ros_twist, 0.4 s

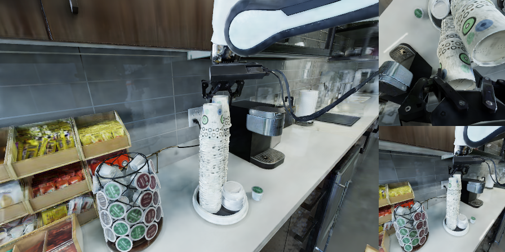R 577 100 411, 34 -22 -92, 54 84 0, 68. Camera 158 509 526, 80 -51 -32, -55 -83 -5

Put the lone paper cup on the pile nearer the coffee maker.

twist: {linear: {x: 0.000, y: 0.000, z: -0.022}, angular: {x: 0.00, y: 0.01, z: 0.00}}
gripper: {position: 0.068}
